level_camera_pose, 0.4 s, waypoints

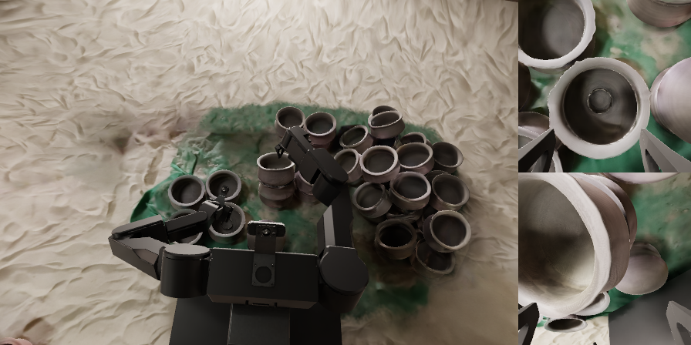R 157 1153 745, -16 97 -17, 67 -2 -74, 100. L -130 1246 560, 19 88 43, 90 1 -43, 67. Camera 1498, 2 86 52, 100 -2 0
R539788436484597483567498426100 L467811390519588543590501457067

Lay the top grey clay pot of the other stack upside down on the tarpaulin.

R542789436484597479560493421100 L467811390520588543590501457068
